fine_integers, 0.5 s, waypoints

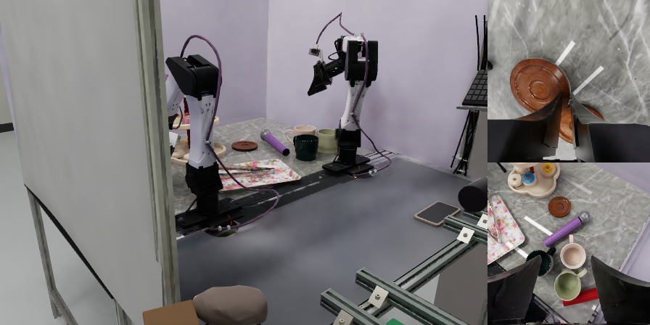R 240 -355 257, 72 51 -47, 58 -82 0, 87. L 302 303 31, 39 -25 -89, -75 -64 -15, 12. Camera -881 879 583, 73 -58 -36, -62 -78 0
24011,-35539,25698,-23416,-7448,-14038,8656,30178,30318,3149,26981,-13104,7336,1157

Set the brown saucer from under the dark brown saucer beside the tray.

24012,-35538,25700,-23413,-7444,-14045,8696,30718,30215,7762,26832,-13226,7890,0
